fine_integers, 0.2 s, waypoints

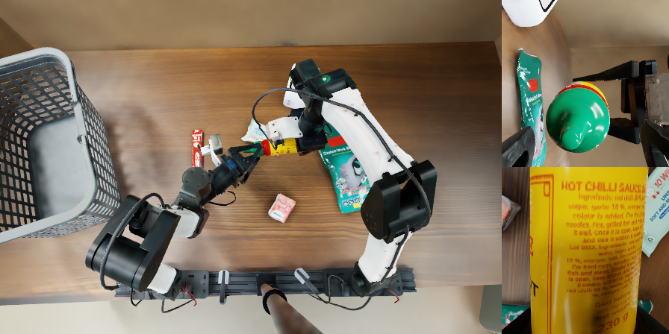R 350 -94 149, -5 11 -99, 98 20 -2, 59. L 315 21 161, 62 -78 -8, 1 -9 100, 71. Camera 37 37 912, 31 0 -95, -1 -100 0
35029,-9373,14867,-19198,-23515,-861,5879,31547,2147,16092,15938,5151,5429,7115

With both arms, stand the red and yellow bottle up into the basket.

35036,-9444,14835,-19207,-23585,-834,5251,32706,570,15362,15973,5653,5490,7222
